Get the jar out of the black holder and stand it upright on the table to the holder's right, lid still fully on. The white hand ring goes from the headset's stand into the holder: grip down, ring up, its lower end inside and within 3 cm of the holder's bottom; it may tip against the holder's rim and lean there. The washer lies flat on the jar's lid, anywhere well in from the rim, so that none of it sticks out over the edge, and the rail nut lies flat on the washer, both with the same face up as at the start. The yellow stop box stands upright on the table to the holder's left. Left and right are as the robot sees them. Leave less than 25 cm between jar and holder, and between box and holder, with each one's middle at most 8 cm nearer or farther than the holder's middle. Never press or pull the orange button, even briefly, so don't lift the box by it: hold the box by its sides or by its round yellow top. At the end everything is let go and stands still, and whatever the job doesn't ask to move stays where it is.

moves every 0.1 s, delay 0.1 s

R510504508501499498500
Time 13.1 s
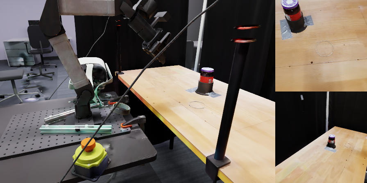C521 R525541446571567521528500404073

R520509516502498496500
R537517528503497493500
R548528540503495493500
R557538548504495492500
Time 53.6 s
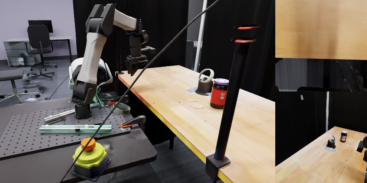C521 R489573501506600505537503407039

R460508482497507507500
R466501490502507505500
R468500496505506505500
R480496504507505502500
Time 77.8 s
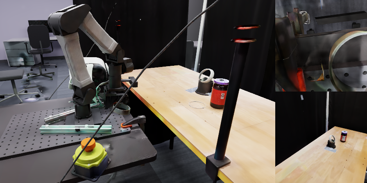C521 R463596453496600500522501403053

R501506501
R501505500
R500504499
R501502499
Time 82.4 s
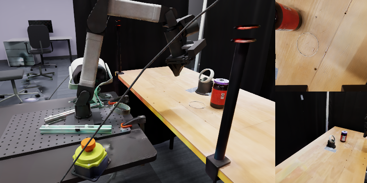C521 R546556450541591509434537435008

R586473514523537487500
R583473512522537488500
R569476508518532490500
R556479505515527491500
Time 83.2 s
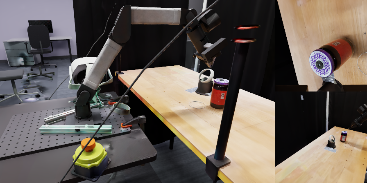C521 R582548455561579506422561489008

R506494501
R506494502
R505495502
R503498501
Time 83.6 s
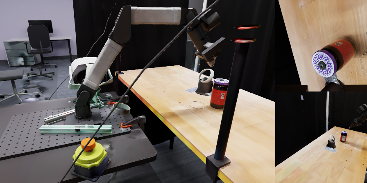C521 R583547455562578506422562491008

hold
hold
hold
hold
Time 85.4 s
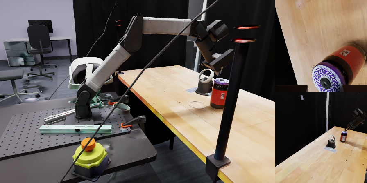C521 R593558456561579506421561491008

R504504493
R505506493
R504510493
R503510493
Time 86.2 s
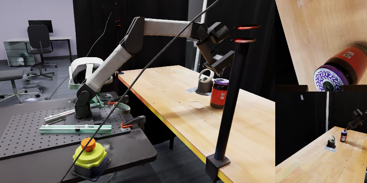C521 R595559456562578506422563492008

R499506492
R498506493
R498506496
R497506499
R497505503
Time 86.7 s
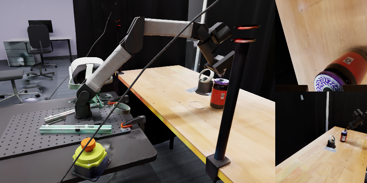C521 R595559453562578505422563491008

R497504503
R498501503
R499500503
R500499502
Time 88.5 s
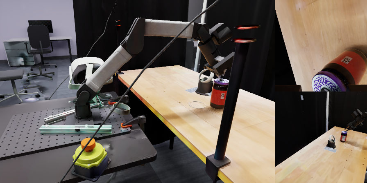C521 R595560454561579506422561491014

R481464501501500493500
R481463502501500492500
R483467504501500492500
R490472506501500492500
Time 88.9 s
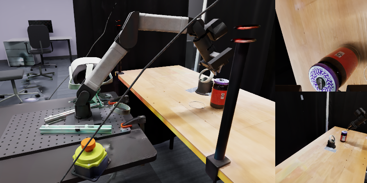C521 R588555453561579506422561491014

R492478507501500492500
R492482507501500493500
R492482506501501493500
R493478505501501492500
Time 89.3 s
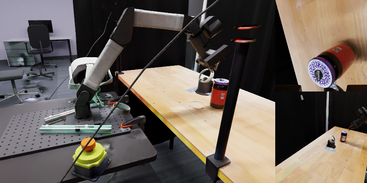C521 R585554454562578507422562490014

R494476504501501492500
R494476504501501492500
R496478504501502492500
R498481504501502493500
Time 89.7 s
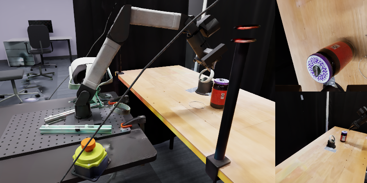C521 R583552454563578507423563490014

R500483504501502494500
R501484503501502494500
R501484502501502494500
R501484502501502494500
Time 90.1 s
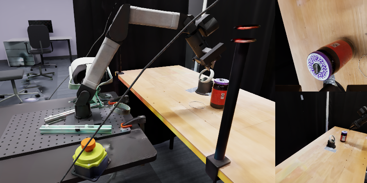C521 R582551455563577507424564490014

R500485502501501494500
R501488501500501496500
R501494499
R502500498
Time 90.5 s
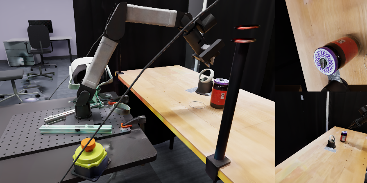C521 R582547456567573508427568491014

R501503498
R501502498
R500502499
R500502499
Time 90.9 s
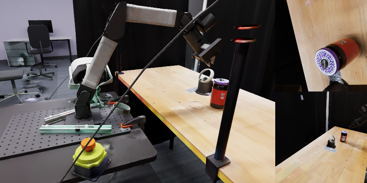C521 R582547456568573507427568491014

R500502500
R500502500
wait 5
R490502490495496500540
R481504481490492500540
R463506464481484500540
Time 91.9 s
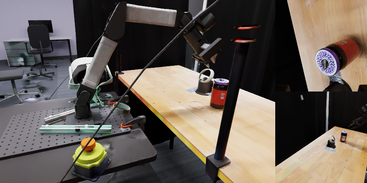C521 R581548455567574507427567487048

R450504451475478499526
R442498436469473497511
R439496431466469496500
R437501432465469497500
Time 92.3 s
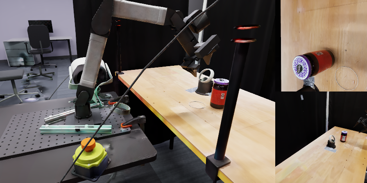C521 R566550441564577501430560461074

R436508434466471499500
R439514434470478502500
R442516433473485503500
R445518433478495504500
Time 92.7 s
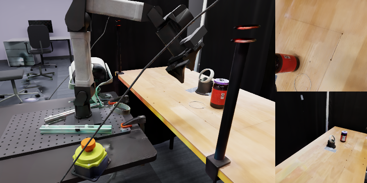C521 R545550419563577491440541431074

R445520433481502505500
R446522434485513506500
R445524434488520506500
R441526439490527507500
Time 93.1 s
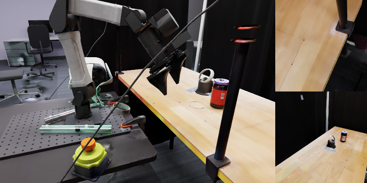C521 R525557397555579472431525432074

R436527443492531507500
R431527451494535507500
R427528457495538507500
R424529467496540508500
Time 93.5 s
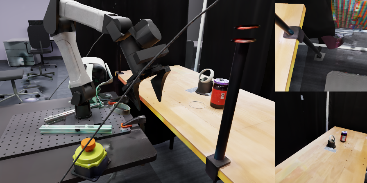C521 R506563383538580454412515454074

R421531475498541509500
R421532486500541509500
R420533494501540510500
R432530503502534509500
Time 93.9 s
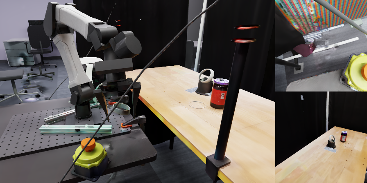C521 R485570374511580441401509493074

R443526507502529508500
R463519508502519506500
R476514508502512504500
R485511507502506503500
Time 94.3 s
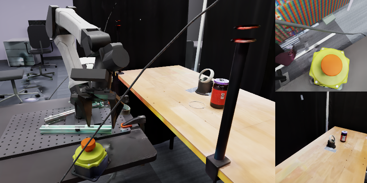C521 R471575374491580441402503519074

R487510507503504503500
R487510507503503503500
R488510507503503503500
R490509507503502502500
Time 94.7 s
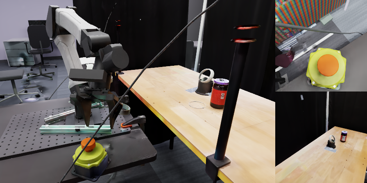C521 R470576375489580441402502521074

R494505505
R497502502
hold
hold
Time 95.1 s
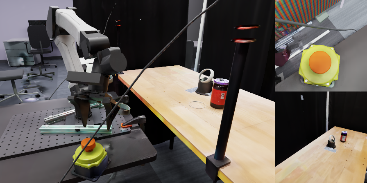C521 R468577376486581443403500523074

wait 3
R501506493499499500500
R501510485498499500500
R502514479497498500500
R506514475496497499500
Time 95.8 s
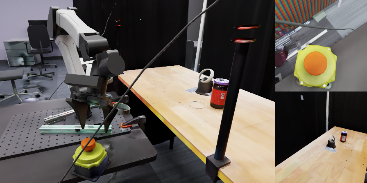C521 R465580375483581444403498526074

R510509479495496498500
R512507481495496497500
R512507484496496497500
R510506486497497498500
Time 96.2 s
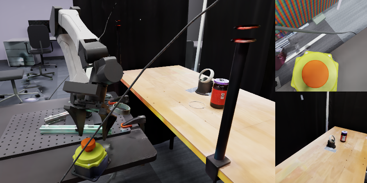C521 R465583372483580442403498525074

R508507488498497498500
R508506488498497498500
R507505489498497498500
R507504489499497498500
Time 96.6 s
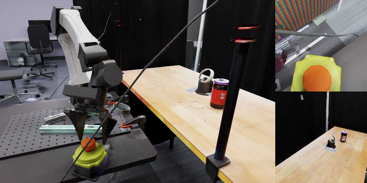C521 R465585370483579441403498525074

R507503487499497497500
R507504487499497498500
R506505487499497499500
R506505491500497499500
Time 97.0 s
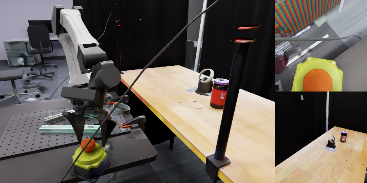C521 R465586367484578440403500525074

R505505494501497500500
R504504496501497500500
R504503496
R504502496
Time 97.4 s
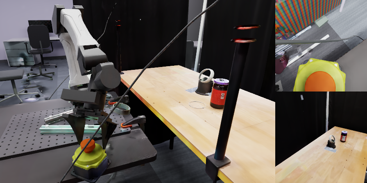C521 R466587366485579440403500525074

R504502496
R504501496
R504499497
R504498497
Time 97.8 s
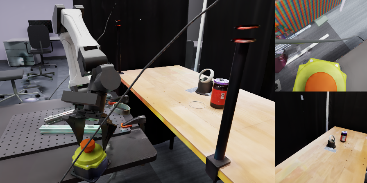C521 R466587366485579441403499523074

R503498498
R503499498
R502499499
hold
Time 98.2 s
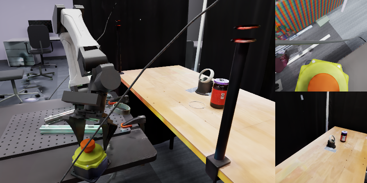C521 R466587365486579441403500522074

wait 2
R501495498498500499500
R502492498496500498500
R502491497497503498500
R503490497497505498500
R502491496498509499500
R501491496499512500500
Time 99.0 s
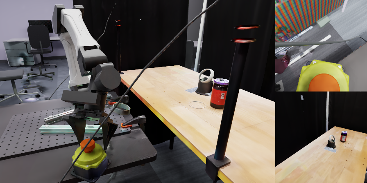C521 R467587365486579440403502525074

R499492497500514502500
R499492499501514503500
R498492499500511502500
R498493500499507502500
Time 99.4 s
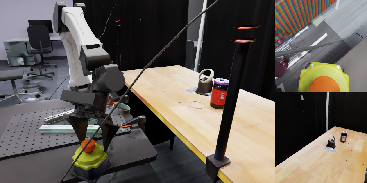C521 R467586364480580443406501534074

R497493500498505502500
R497493500498503502500
R497494501499503502500
R497495501499502502500
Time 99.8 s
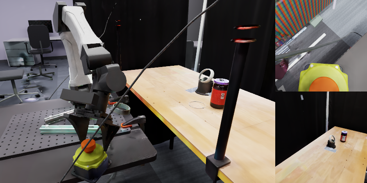C521 R468586364478580443407501537074

R497496501
R498498501
R499498500
R501498499
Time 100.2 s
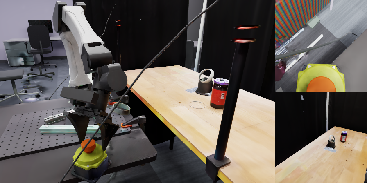C521 R467585364476579444408499539074

R501498499
R501499499
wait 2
R502500499
R504502499
R504504499
R503506498
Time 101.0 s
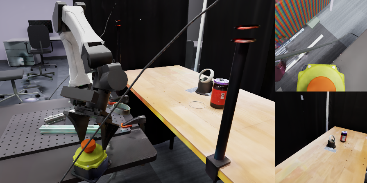C521 R467584364476579443408500539074

R502508498
R502510498
R501510498
R501510498
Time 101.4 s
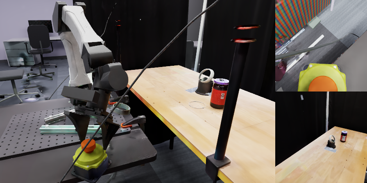C521 R468584364477579443408500538074

R500510499
R500511500
R500511500
R499511500
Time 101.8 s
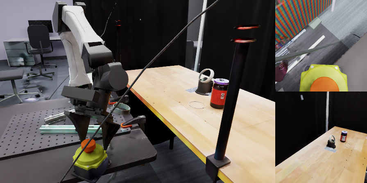C521 R468584364477578442408501538074

R499510501
R499508502
R499507502
R499506502
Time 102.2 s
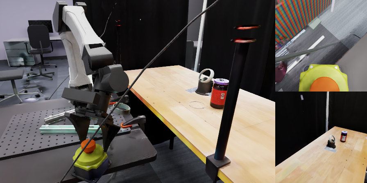C521 R468586363476578443408500539074

R500502501
hold
hold
hold
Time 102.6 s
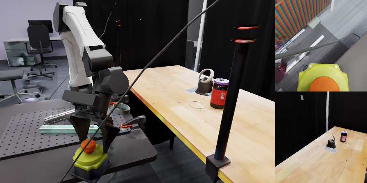C521 R468587364476578443408500539074

hold
R500500501501500500483
R500500501501500500483
R500500501501500500487
R500500501501500500488
R500500501501500500488
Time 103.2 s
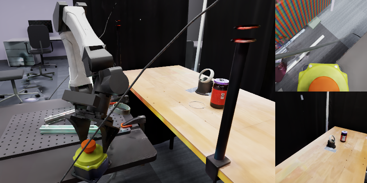C521 R468587364476578443408500539069

hold
R500492503
R500484504
R500474509
R500464512
R502457515
R504452514495500499490
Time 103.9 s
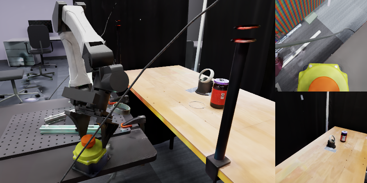C521 R467583369475581447408497538069

R503462508494501499490
R499473502494501500490
R496482496495502501490
R497483494494502501490
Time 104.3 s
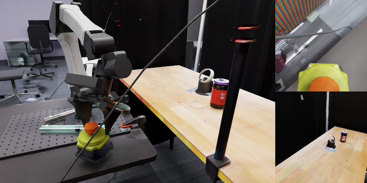C521 R468578373477582448407497538069

R499482491493501500490
R501482490492501499490
R501483489492501499490
R501486491493501500490
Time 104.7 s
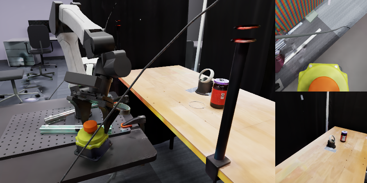C521 R468576373476581447408498538069

R500492494496500501490
R500498498
hold
hold
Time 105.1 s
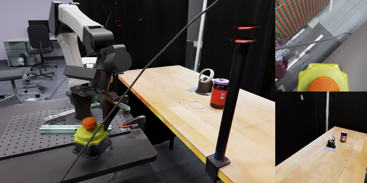C521 R468573371476579443408500539069

hold
hold
R506500502501493500490
R513498505501487500490
R523496509500477500490
